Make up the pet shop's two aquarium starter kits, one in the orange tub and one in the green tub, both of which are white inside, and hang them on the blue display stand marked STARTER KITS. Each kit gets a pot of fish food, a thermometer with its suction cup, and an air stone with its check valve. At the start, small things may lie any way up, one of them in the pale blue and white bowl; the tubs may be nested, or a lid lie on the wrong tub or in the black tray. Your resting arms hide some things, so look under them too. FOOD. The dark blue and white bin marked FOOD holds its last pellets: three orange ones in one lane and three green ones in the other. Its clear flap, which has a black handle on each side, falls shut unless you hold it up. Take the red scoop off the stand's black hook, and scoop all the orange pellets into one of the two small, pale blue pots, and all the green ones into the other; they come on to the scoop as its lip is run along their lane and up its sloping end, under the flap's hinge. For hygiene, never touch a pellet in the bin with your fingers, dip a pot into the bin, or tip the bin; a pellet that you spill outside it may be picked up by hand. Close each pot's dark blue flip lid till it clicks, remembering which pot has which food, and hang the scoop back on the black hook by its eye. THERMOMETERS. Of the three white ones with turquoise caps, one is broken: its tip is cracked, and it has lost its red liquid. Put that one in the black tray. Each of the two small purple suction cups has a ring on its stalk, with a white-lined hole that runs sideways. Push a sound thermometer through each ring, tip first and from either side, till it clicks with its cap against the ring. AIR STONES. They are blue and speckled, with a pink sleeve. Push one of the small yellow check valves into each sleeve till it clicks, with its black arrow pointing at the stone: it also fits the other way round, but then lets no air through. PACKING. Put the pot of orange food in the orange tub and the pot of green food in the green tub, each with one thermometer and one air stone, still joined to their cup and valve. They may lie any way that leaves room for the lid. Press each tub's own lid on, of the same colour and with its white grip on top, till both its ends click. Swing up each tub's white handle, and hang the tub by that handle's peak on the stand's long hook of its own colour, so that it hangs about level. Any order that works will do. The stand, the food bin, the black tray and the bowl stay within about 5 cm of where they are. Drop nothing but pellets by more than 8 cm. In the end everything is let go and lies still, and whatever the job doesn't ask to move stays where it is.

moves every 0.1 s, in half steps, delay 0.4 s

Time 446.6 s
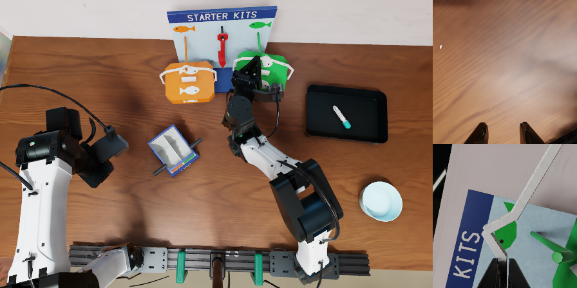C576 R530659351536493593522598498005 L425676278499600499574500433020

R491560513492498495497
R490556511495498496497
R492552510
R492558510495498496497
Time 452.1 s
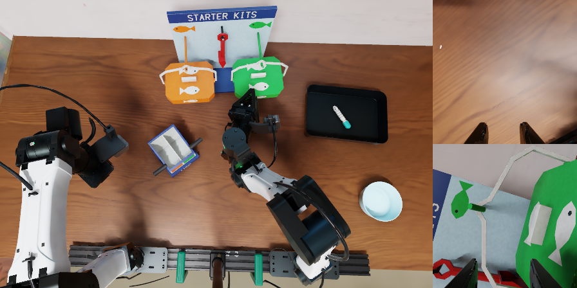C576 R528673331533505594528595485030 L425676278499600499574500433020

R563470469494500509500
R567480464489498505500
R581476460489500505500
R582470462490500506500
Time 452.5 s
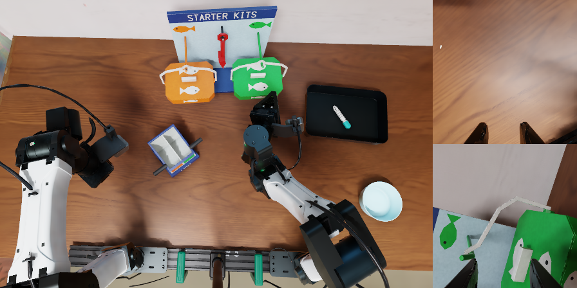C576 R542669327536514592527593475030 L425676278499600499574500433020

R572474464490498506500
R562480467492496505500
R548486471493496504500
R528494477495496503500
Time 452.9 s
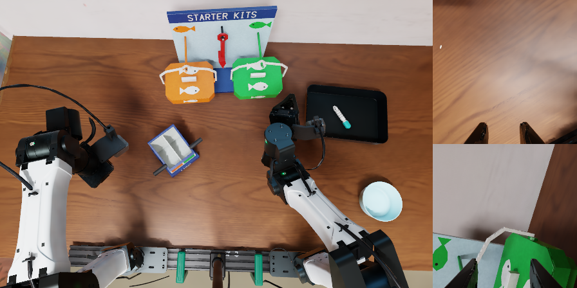C576 R555666323536524590525591466030 L425676278499600499574500433020

R524496478496498500500
R524494478494498499500
R530488476
R528484480499500498500
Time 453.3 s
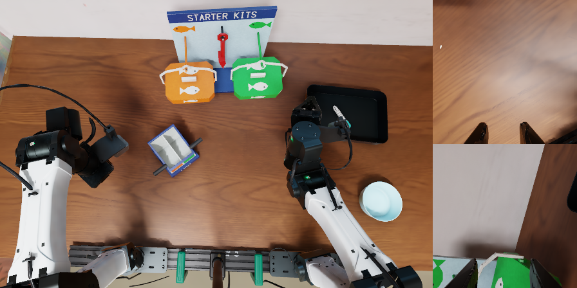C576 R565663320535530588523589460030 L425676278499600499574500433020

R524484482
R521486484499500498500
R521484484
R521480484501500497500
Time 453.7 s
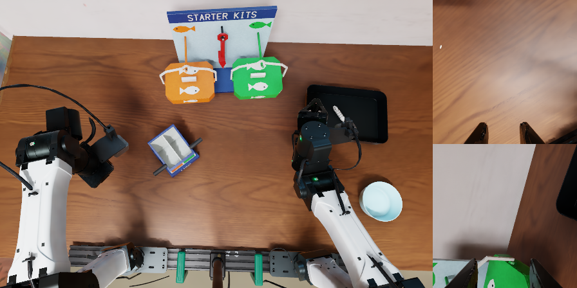C576 R569663318534535587522587457030 L425676278499600499574500433020

R517478486
R511478488
R506476491505502497500
R506478491505502497500
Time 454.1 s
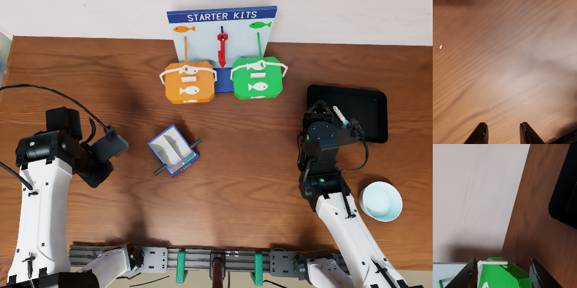C576 R571664317534537586522586454030 L425676278499600499574500433020

R507476493506502498500
R507476493508502497500
R507480493506502498500
R506490494
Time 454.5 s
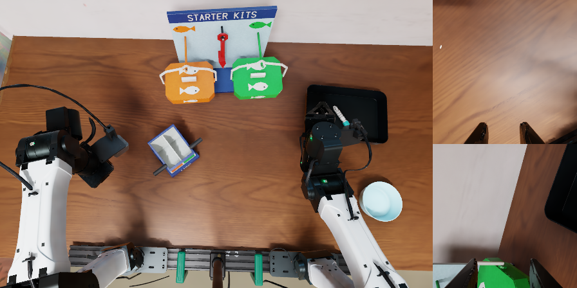C576 R573664316533539586523585453030 L425676278499600499574500433020

R505498497
R503502498
R503504498
R503504498
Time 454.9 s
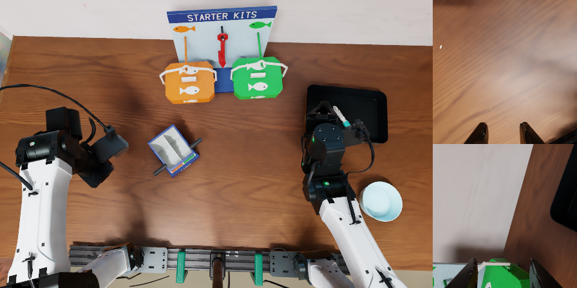C576 R573661316533536587523586455030 L425676278499600499574500433020

R503504498
R503506498
R502506496
R501506497
R501506497
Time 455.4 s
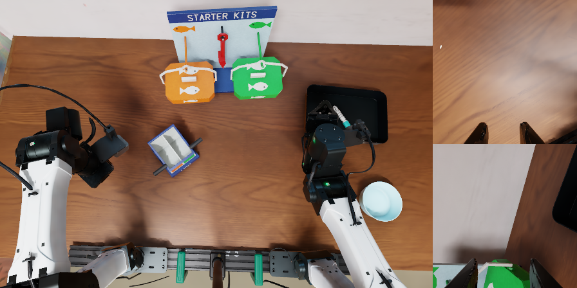C576 R573660316533536587523587456030 L425676278499600499574500433020

R501504497
hold
hold
hold
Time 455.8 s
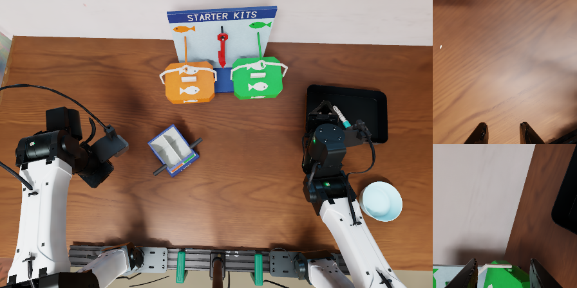C576 R573661315534536587523587455030 L425676278499600499574500433020

hold
hold
hold
hold
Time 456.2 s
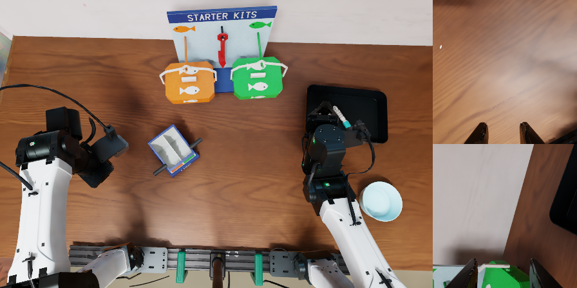C576 R573661315534536587523586455030 L425676278499600499574500433020

hold
hold
hold
hold
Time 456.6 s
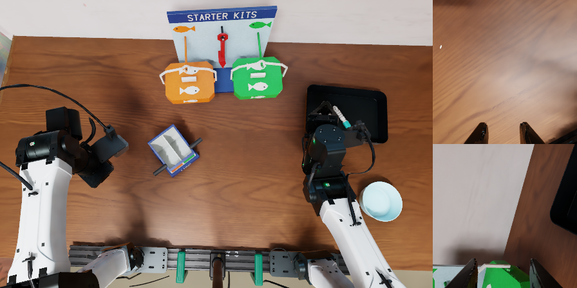C576 R573661315534536587523586455030 L425676278499600499574500433020

hold
hold
hold
hold
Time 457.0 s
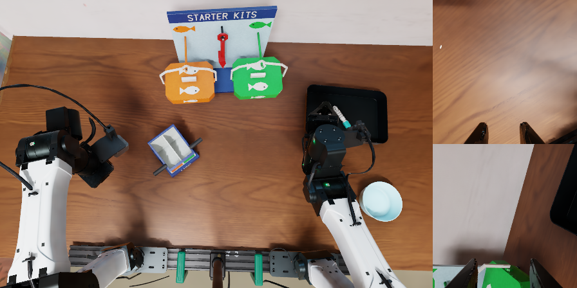C576 R573661315534536587523586455030 L425676278499600499574500433020

done
